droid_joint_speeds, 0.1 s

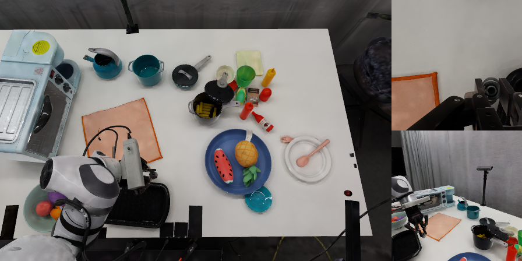R joints 26 6 -16 -144 -51 139 -49, 454 -16 88, 11 -53 -84, -98 -21 1, 21. Camera 345 -165 882, 32 0 -95, 0 -100 0

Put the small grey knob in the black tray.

[0.09, -0.20, 0.13, -0.24, 0.13, -0.15, 0.26, 1.00]
